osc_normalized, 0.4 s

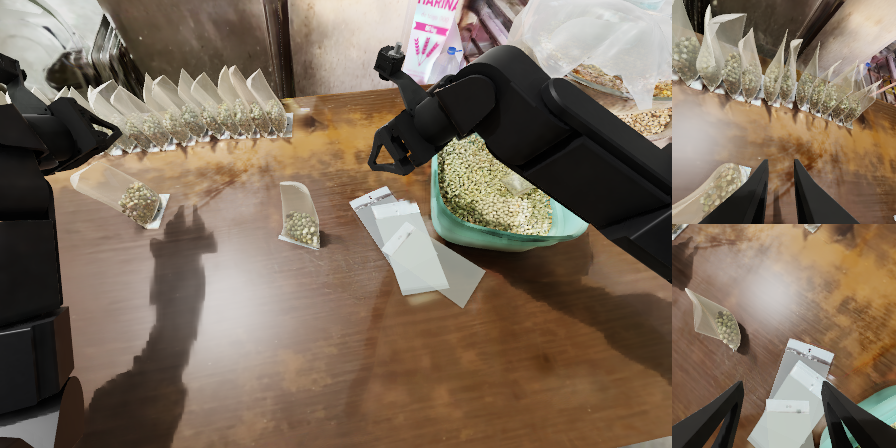R 532 -56 180, 26 45 -86, 73 -67 -13, 61. L 575 378 177, 76 -9 -64, 22 -89 39, 20. Base. Camera 218 26 517, 50 -1 -87, -1 -100 1

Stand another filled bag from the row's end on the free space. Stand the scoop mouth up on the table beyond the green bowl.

[0.135, -0.685, -0.038, -0.240, 0.146, -0.194, -0.24, 0.405, -0.489, -0.020, 0.007, -0.008, -0.078, 0.62, 0.000, 0.000, -0.001]
